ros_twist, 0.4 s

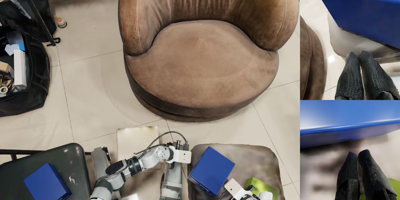R 154 -358 482, 55 22 -81, 66 -70 25, 0. L 269 -189 478, 8 -77 -63, -97 10 -24, 0. Camera 64 -18 1524, 40 0 -92, 2 -100 1

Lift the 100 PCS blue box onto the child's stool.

right_twist: {linear: {x: 0.003, y: 0.002, z: 0.002}, angular: {x: 0.00, y: -0.01, z: 0.00}}
right_gripper: {position: 0.000}
left_twist: {linear: {x: 0.002, y: -0.001, z: -0.002}, angular: {x: 0.01, y: 0.01, z: 0.01}}
left_gripper: {position: 0.000}
